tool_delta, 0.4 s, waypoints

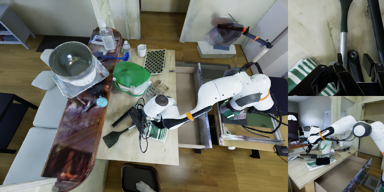R -57 914 258, -42 90 -7, -51 -17 84, 40. Camera 1014, 0 89 45, 100 0 0

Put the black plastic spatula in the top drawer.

R507494589498500502499
